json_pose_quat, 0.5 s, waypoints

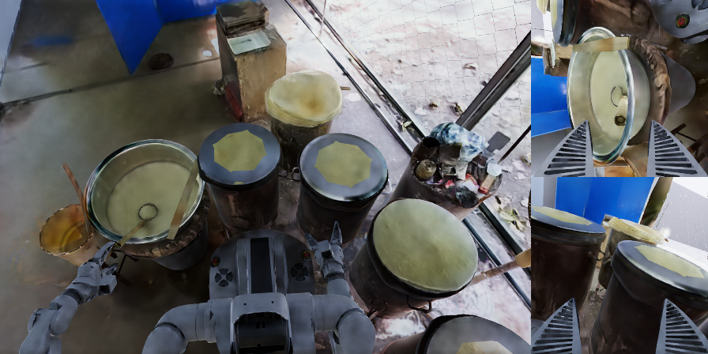R 365 -259 377, 93 -1 -36, 11 -94 31, 119. L 308 571 388, 79 -7 -61, -60 6 -80, 86. Camera -132 -21 1504, 56 -2 -83, -6 -100 -2
{"right": {"position": [0.365, -0.259, 0.377], "rotation": [0.099, 0.812, 0.137, 0.559], "gripper": 0.119}, "left": {"position": [0.308, 0.571, 0.388], "rotation": [0.301, -0.604, 0.661, -0.327], "gripper": 0.086}}

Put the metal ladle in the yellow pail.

{"left": {"position": [0.375, 0.578, 0.337], "rotation": [0.304, -0.603, 0.660, -0.330], "gripper": 0.056}}
